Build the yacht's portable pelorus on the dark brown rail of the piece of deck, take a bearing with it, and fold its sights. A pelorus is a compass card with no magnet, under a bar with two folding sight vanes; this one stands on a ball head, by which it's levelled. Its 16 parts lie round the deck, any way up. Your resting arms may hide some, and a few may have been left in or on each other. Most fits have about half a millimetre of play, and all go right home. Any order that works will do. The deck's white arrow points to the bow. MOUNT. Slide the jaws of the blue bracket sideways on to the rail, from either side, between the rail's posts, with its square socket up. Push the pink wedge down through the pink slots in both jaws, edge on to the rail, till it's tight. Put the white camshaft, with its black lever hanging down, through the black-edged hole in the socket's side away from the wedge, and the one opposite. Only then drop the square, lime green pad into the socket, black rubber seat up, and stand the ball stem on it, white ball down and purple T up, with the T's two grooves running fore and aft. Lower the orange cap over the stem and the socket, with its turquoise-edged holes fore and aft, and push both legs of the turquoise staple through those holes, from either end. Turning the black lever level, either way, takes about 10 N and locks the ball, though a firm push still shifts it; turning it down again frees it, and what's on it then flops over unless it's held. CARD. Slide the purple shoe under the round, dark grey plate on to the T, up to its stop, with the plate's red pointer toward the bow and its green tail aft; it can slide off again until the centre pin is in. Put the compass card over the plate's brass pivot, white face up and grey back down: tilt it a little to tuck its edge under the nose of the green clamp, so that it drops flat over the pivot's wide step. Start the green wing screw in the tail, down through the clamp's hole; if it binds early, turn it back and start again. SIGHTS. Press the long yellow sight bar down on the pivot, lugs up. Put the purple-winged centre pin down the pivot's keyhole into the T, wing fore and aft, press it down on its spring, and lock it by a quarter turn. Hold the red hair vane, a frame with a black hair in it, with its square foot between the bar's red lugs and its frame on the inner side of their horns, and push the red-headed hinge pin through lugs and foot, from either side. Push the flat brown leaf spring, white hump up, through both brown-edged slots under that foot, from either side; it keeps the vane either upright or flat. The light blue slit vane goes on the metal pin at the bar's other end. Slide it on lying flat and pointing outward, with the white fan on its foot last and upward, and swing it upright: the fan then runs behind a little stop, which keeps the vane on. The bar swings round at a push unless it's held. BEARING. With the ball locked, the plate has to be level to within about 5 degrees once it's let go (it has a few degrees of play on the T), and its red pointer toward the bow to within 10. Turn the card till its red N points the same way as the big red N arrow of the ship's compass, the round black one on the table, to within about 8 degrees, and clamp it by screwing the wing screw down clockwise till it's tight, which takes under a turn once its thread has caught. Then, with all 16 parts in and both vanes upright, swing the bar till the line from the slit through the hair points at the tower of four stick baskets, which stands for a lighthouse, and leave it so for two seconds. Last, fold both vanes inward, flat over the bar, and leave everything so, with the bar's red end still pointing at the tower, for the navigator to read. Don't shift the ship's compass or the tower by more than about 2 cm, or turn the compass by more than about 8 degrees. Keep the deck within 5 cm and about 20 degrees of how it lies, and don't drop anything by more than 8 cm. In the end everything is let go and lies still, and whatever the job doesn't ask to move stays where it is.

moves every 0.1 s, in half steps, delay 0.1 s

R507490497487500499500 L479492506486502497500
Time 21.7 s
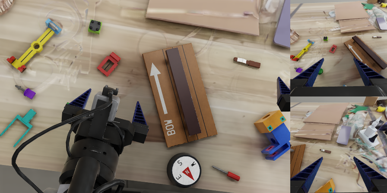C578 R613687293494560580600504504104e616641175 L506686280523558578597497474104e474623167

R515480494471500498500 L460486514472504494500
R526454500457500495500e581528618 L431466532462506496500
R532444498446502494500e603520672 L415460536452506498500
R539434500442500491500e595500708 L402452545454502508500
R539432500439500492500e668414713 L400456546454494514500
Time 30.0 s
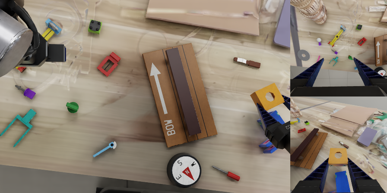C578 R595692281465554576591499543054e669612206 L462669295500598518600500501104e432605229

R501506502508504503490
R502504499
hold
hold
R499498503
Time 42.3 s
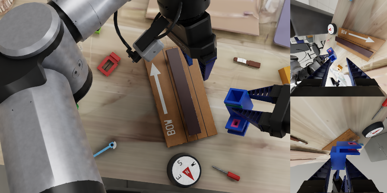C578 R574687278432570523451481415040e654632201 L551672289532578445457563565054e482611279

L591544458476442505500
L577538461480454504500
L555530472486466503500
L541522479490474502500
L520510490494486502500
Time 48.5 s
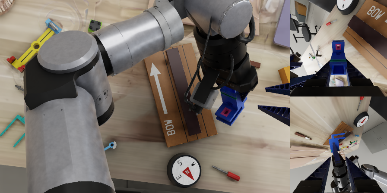C578 R583669278426564519447462424050e661624201 L574691282536584458435554553040e492621275

R542490552451530534500 L475510566552556522490
R536526548455530533500 L477508567552556522490
R530546542464526527500 L476508565552556522490
R518550525471518520500 L475508546539544517490
R512540519480512514500 L472512526527530513490
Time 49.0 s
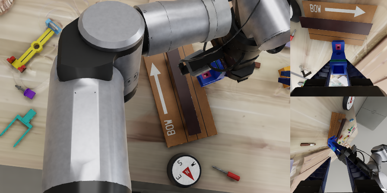C578 R592671289415549517448425458050e659627209 L568693300504600492466509594040e502611281

R502520510490506508500 L474512510513514506490
R497508503 L480508497503506501490
R496500500 L488506496
R496500500 L497502497e496512495
R496500500 Le498510494
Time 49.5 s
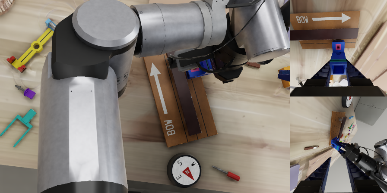C578 R593674291413547517450421465050e657629211 L562695302499600501476499597040e500610281

L503500497
hold
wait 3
L497500499500498500506
L492500497
L488498496
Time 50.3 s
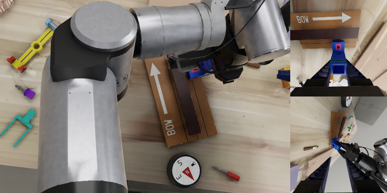C578 R593674291413546517451421465050e656629211 L563695301500600501475499597040e499611281

L490500497
L493500498
L495500498
L493500498
L493500498
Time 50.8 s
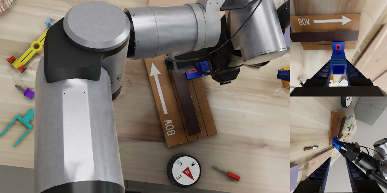C578 R593674291413546517451421465050e656629211 L561695301500600501475499597040e497611281

L489500500
L488500498
L488502496
L488502496
L487500499
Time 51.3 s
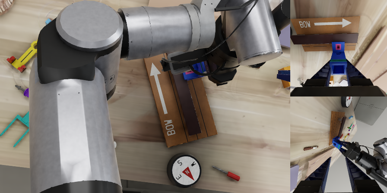C578 R593674291413546517451421465050e656629211 L559695300500600501475499597040e495611281

L488500496
L490500497
L490500497
L488500498
L486500497
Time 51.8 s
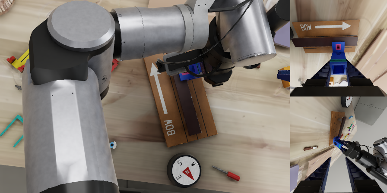C578 R593674291413546517451421465050e656629211 L557695299500600500475500597040e493611280

L488502498
L488502498
L488500498
L488500496
L490500497
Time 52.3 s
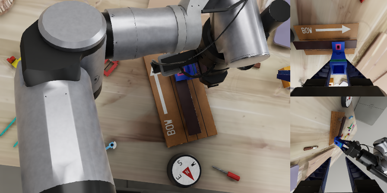C578 R593674291413546517451421465050e656629211 L554695299500600501475499597040e490611280

L490500497
L488500498
L488500498
L491500499
L490500497
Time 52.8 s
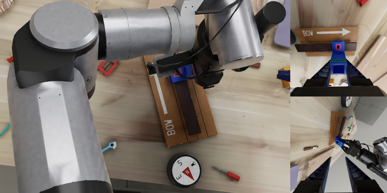C578 R593674291413546517451421465050e656629211 L552695298500600500475500597040e488611280

L488500498
L487500499
L491500499
L493500498
L493500498
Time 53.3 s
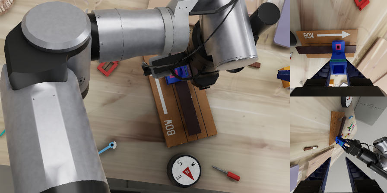C578 R593674291413546517451421465050e656629211 L550695298500600500475500597040e486611280

L493500498
L494500500e491508495
Le493508494
hold
hold
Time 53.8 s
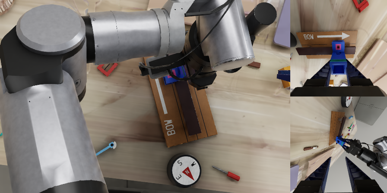C578 R593674291413546517451421465050e656629211 L548695298500600501475499597040e484612279

hold
L499500498500500500514
L499500498500500500511
L500500500500500500507
hold
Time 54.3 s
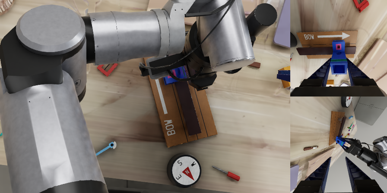C578 R593674291413546517451421465050e656629211 L549695297500600501475499597051e484611279

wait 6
L500480500
L500458500
L496426500502498499500
L490410497
L446424489500490500500
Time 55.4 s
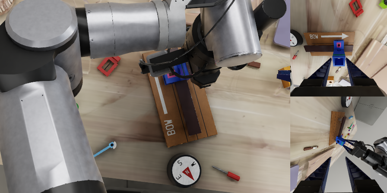C578 R593674291413546517451421465050e656629211 L547685297499600500474499596051e481607280

L402446481496480501500
L378462473495474504500
L381464472497476503500
L378474469498476505484
L377484471496474506484
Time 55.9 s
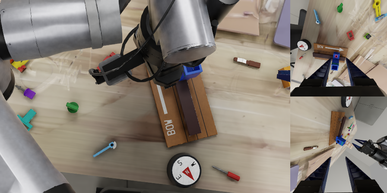C578 R593674291413546517451421465050e656629211 L521672292496600498455500589048e459597273

L378496469495474504491
L377502471497474503500
L376510470495476504500e429458414
L376516470495474504500e443454415
L378522469495474504500
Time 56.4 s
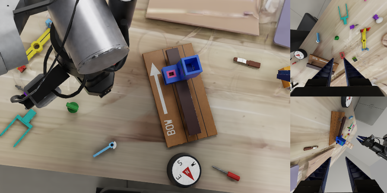C578 R593674291413546517451421465050e656629211 L488672286493600493436501576036e439586255

L376524470495474504500
L426514482497484503500
L476506492499494503500
hold
hold
